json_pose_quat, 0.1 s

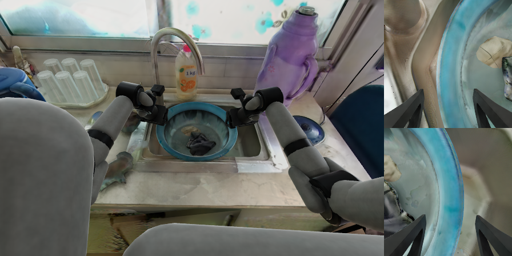R 627 -95 189, 46 26 -85, 37 -93 -8, 55. L 616 202 194, 48 -22 -85, -28 -96 9, 53. Base. Camera 65 61 725, 70 1 -72, 5 -100 3
{"right": {"position": [0.627, -0.095, 0.189], "rotation": [0.089, -0.947, -0.171, -0.257], "gripper": 0.055}, "left": {"position": [0.616, 0.202, 0.194], "rotation": [0.080, 0.953, -0.126, 0.264], "gripper": 0.053}, "base": [0.000, 0.000, 0.000]}

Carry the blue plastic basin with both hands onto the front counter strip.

{"right": {"position": [0.630, -0.093, 0.174], "rotation": [0.089, -0.947, -0.170, -0.256]}, "left": {"position": [0.623, 0.197, 0.187], "rotation": [0.084, 0.951, -0.128, 0.268], "gripper": 0.054}}
